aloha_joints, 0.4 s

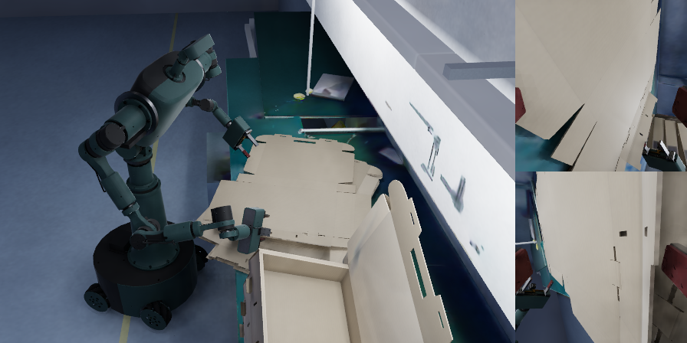R joints 162 -81 68 73 71 -76 -157, 473 -195 104, 15 83 -53, 1 -54 -84, 79. L joints -54 -105 122 -153 6 34 -55, 238 307 96, 80 -28 -53, 49 -18 85, 86. Camera 910 -1477 1277, -28 78 -56, 94 34 0
[-0.941, -1.830, 2.131, -2.674, 0.105, 0.592, -0.955, 1.00, 2.829, -1.419, 1.192, 1.267, 1.235, -1.324, -2.744, 0.91]

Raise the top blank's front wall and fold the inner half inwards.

[-0.941, -1.830, 2.131, -2.674, 0.105, 0.592, -0.955, 1.00, 2.823, -1.418, 1.195, 1.254, 1.239, -1.318, -2.768, 0.68]
